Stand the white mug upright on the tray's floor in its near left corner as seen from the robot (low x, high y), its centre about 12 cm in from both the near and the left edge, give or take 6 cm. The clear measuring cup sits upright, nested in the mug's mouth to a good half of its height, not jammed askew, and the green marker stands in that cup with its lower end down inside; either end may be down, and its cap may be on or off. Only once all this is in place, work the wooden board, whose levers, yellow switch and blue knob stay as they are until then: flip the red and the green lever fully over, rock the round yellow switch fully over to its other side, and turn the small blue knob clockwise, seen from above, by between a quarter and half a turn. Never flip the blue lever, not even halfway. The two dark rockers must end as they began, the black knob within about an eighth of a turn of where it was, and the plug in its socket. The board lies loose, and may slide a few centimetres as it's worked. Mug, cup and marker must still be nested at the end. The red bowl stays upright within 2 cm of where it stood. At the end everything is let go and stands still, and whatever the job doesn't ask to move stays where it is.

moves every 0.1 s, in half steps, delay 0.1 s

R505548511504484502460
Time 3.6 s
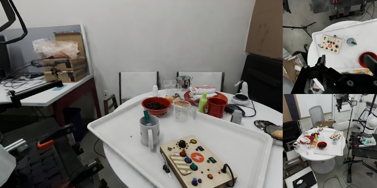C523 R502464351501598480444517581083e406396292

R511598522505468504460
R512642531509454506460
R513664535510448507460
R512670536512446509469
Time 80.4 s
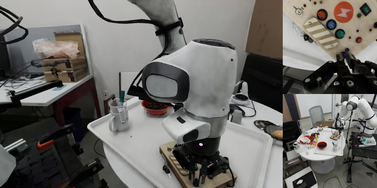C523 R530590315501600499592499460011e468433334

R498500504
R498500504
R498500504
R498500504
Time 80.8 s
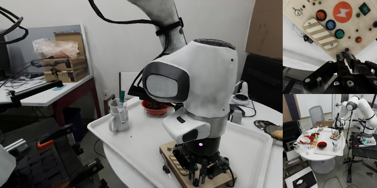C523 R530590315501600499591499459011e468433334

hold
hold
hold
hold
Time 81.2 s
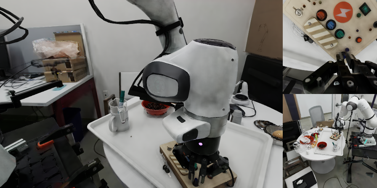C523 R530590315500600500591500459011e467433335

R498500501501500502523
R498498501501500502523
R498498501501500502523
R502496496499500498514
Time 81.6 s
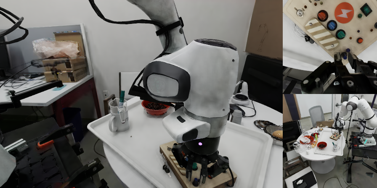C523 R529590316499600500591501459020e467433335

R502452496499500498505
R503410498
R506374518
R500354540
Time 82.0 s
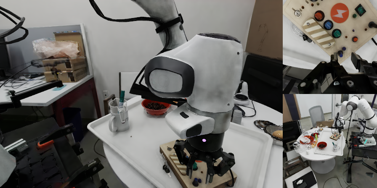C523 R532586315500600498591499458034e465431335

R491364552
R483382552
R477412539
R477432527
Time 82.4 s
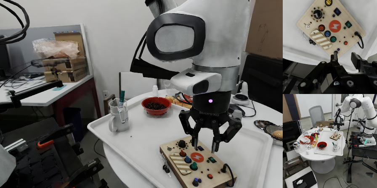C523 R535569321501600499591498459034e455421336

R480450517
R483460510
R484474505
R483482500
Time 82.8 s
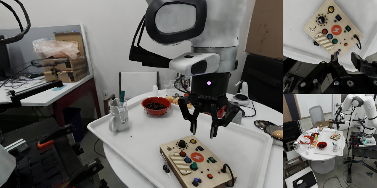C523 R535561326501600499591499458034e450417334

R482488499
R482490496
R483490497
R483490497
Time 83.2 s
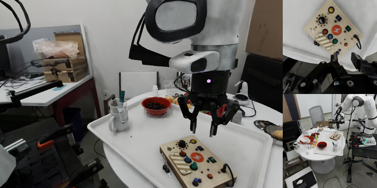C523 R535560326501600499591499458034e449416334

R486490501
R490490500
R496494501
hold
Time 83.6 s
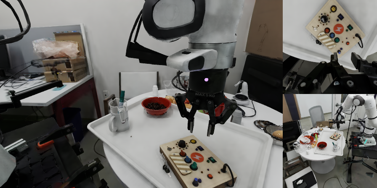C523 R533559326500600500591500459034e448414332

hold
R503504498
R503504498
R504504499
R504504499
R504504499
R504504499
R504504499
R504504499
R504504499
R504504499
R504504499
R504502499
R506502501
